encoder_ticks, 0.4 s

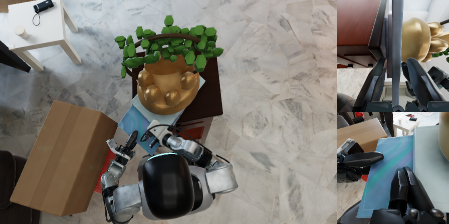R joints -10 -6 37 -31 26 61 -15, 247 46 804, 63 55 -56, 65 -76 -1, 0. L joints 13 21 9 7 -86 49 -31, 244 106 777, 77 -63 -1, 0 -1 100, 37. Camera -12 6 1868, 28 -4 -96, -20 -98 -2
1930,1978,2474,1690,2341,2745,1881,0,2193,2284,2156,2127,1074,2602,1700,37

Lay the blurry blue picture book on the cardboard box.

1922,1973,2480,1724,2332,2715,1895,0,2167,2266,2139,2139,1083,2599,1721,35
